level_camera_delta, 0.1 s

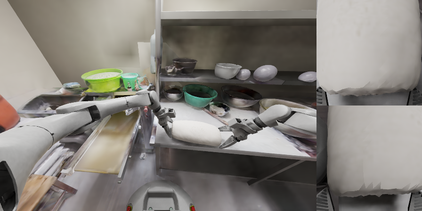R 435 569 389, -41 88 22, 21 -14 97, 120. L 110 569 470, 47 88 3, -20 14 -97, 120. Base. Camera 615, 0 58 81, 100 -1 0

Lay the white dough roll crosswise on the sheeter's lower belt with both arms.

R499500499500500500499 L509500485498503499499 B501510489
